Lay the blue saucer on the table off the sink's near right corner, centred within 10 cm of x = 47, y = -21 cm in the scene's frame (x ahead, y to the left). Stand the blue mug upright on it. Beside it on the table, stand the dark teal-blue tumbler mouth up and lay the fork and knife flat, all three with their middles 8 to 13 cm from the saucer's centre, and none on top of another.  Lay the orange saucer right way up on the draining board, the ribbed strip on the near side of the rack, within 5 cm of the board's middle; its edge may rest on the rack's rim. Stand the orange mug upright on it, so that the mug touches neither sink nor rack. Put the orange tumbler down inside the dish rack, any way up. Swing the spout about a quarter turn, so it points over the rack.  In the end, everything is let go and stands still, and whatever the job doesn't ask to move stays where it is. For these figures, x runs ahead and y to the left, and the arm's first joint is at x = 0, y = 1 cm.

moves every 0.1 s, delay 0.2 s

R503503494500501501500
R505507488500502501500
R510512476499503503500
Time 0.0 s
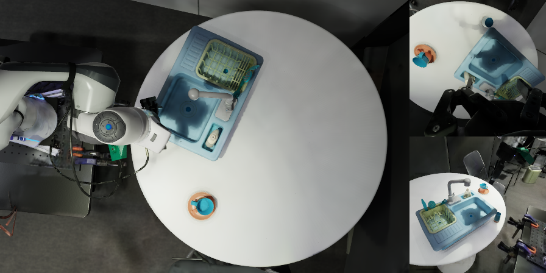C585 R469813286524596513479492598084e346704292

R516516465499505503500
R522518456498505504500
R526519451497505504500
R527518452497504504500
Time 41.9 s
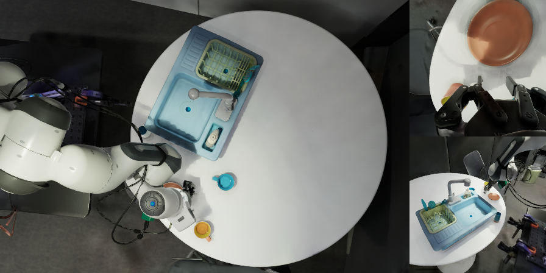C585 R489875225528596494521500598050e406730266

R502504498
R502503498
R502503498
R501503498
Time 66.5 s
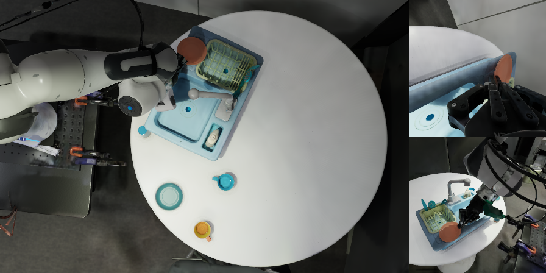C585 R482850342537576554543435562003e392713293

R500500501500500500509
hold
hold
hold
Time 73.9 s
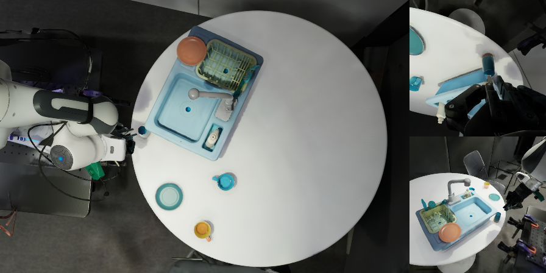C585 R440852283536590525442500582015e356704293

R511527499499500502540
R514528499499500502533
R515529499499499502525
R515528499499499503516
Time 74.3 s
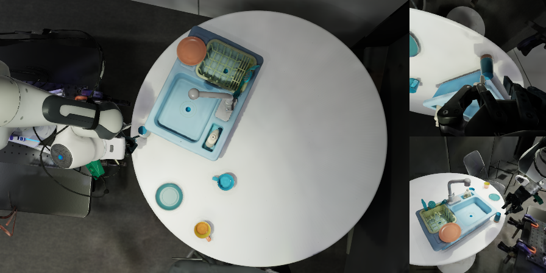C585 R440856284538589526443501582048e362705293

R514525499500499503508
R512519500
R512517501
R511515503
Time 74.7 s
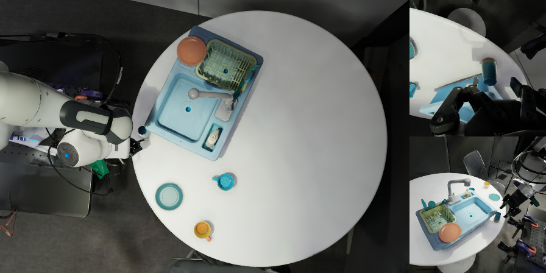C585 R442862284536590524442501582065e371706294

R511515504
R511516504
R511516504
R510514504
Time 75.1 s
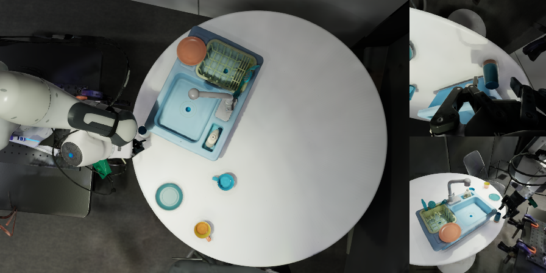C585 R443864284536590524442501582065e376707294

R509511503
R509509503
R508507503
R508506504
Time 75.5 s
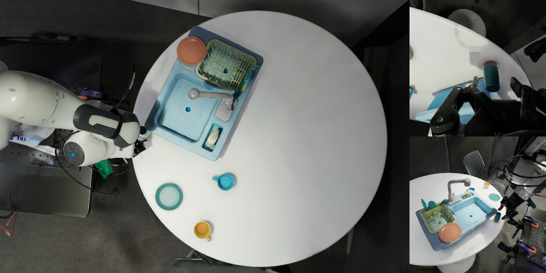C585 R444866284535590524442501582065e379708294

R507506504
R506506503
R504505501
R502504500
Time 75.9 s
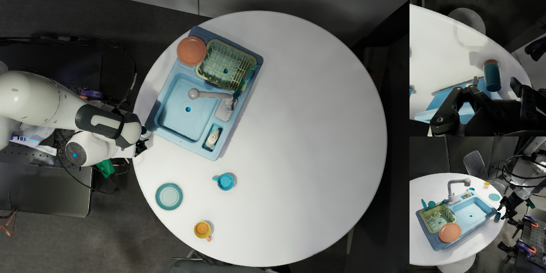C585 R445866285536590525442500582065e380708294

hold
hold
hold
R500498500
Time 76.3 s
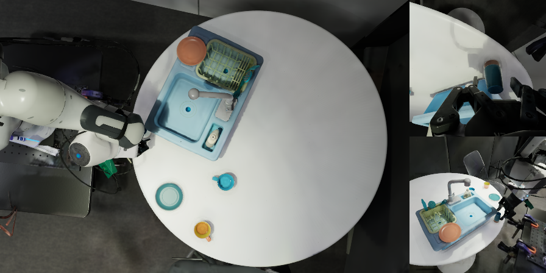C585 R446868285535590525442499581065e383709294

R500497499
R500497499
R500497499
R500497500
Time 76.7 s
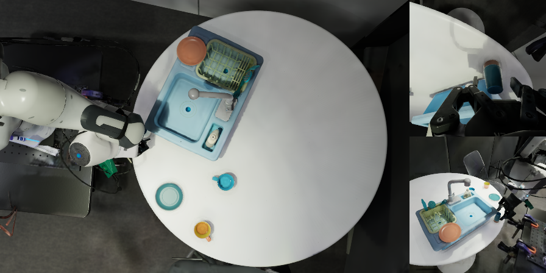C585 R446868285535590526442499581065e383709294

R500497500
R500497501
R500498501
R499498501
hold
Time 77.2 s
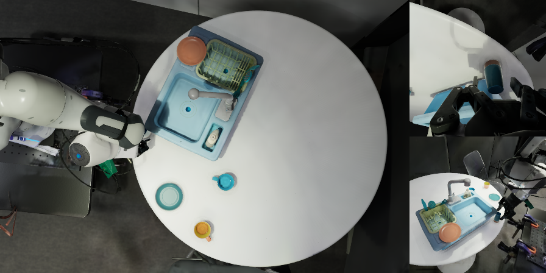C585 R446868285535590525442500582065e382709294

R498500500
R497500500
R497500500
R497500500
R497500500
hold
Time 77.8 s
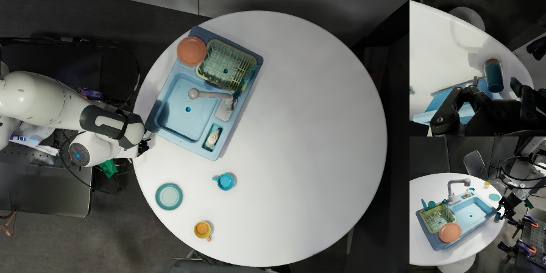C585 R446867285535590526442500581065e382709294

hold
hold
hold
hold
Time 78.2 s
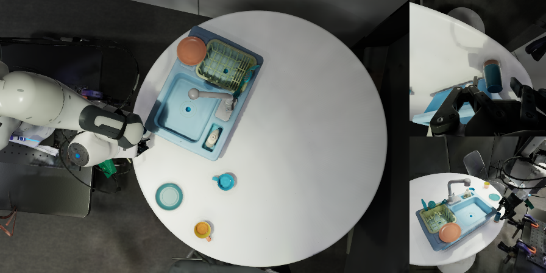C585 R446867285535590526442500581065e382709294

hold
R500501499500500500460
R500501499500500500460
R500501499500500500460
R500501500500500500460
R500501500500500500460
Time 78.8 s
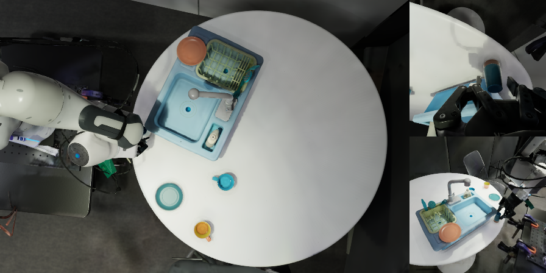C585 R446867285535590526442500582045e382709294

R500501500500500500464
R500501500500500500467
R500501500500500500467
R500501500500500500467
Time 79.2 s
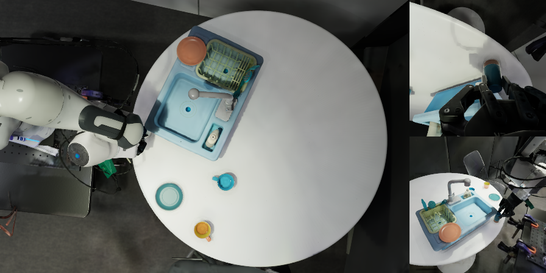C585 R446867285535590526442500581033e382709294

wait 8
R498499495
R496497489
R495494485
R493492482
R494483487
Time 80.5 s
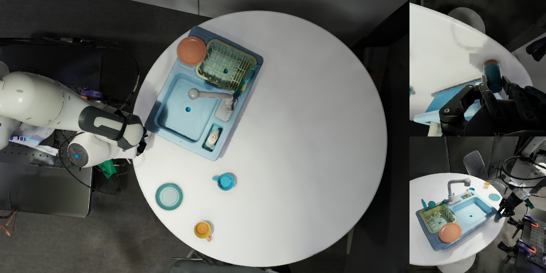C585 R445867283535590525442500581033e381709294

R496475493
R499464500
R500457503
R499460503502504501490
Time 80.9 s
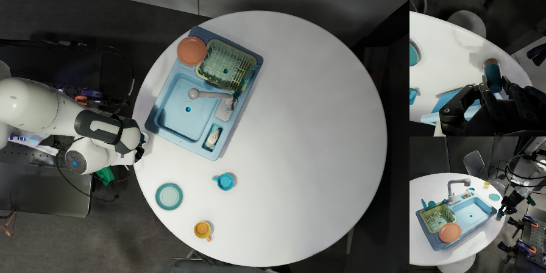C585 R444864279534591525441500581033e376707293

R498467501502507503490
R497475499503510508490
R497481498504512511490
R499484497506514515490
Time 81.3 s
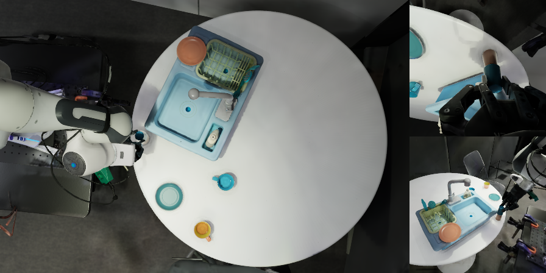C585 R444856279532591527443496582033e366705292

R500485497507516517490
R502487493507517519490
R506489490507518520490
R508492487507519521490
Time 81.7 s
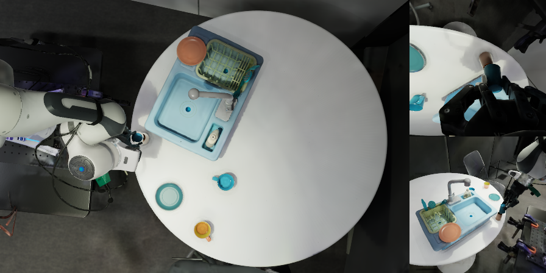C585 R442853278521593529456482588033e362704292

R510495485507519522490
R510500483507519523490
R511504482507518524490
R511507481507518525490
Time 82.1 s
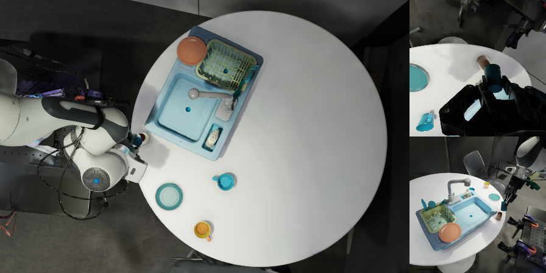C585 R443849275509593535477468592033e364705291

R511509479507518525490
R511510477507518526490
R510511476506517526490
R510511476506517526490
